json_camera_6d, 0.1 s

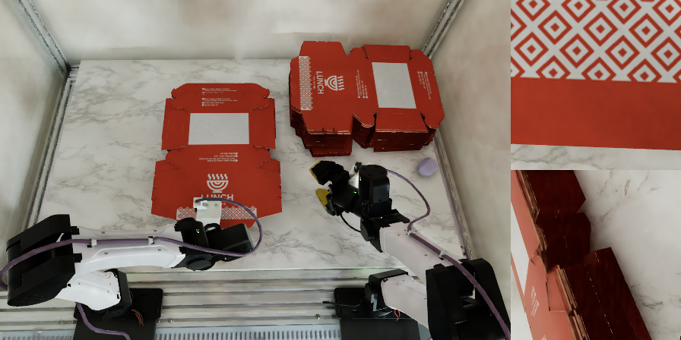R 157 28 969, -59 -35 73, 32 73 60, 73. L -108 155 930, -3 -7 100, 100 -1 3, 93. Camera 967, 2 -46 -89
{"right": {"position": [0.157, 0.028, 0.969], "rotation": [0.745, -0.586, 0.318, 0.318, 0.731, 0.604], "gripper": 0.073}, "left": {"position": [-0.108, 0.155, 0.930], "rotation": [-0.006, -0.998, -0.070, 1.000, -0.008, 0.028], "gripper": 0.093}}

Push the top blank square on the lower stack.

{"right": {"position": [0.174, -0.005, 0.982], "rotation": [0.904, -0.371, 0.213, 0.243, 0.855, 0.457], "gripper": 0.080}, "left": {"position": [-0.102, 0.144, 0.936], "rotation": [-0.002, -0.998, -0.068, 1.000, -0.003, 0.006], "gripper": 0.093}}
